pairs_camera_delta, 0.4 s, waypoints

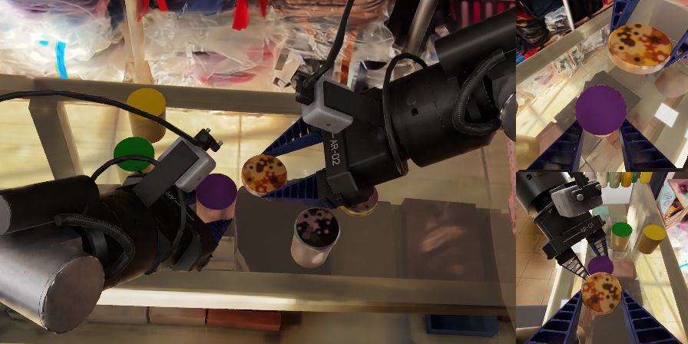R 12 3 742, -85 29 43, -5 -87 49, 49. L -51 43 801, 54 -15 83, 68 67 -31, 41. Camera 738, 8 -49 -87

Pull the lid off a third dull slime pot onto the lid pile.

R: position x=+7 y=+0 z=+1 rotation rx=-0.1 ry=+0.0 rz=+0.0 grip=-43 | L: position x=+0 y=+0 z=+0 grip=-41
